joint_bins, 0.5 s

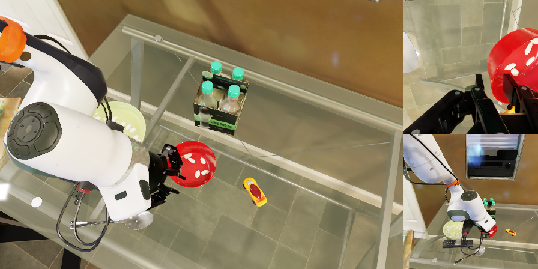R joints -8 23 10 -136 28 183 4, 592 -16 57, 39 6 -92, 48 84 26, 30. Camera 639 -186 633, 3 45 -89, 100 -7 0

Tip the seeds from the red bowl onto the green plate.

128 130 129 129 128 129 128 87
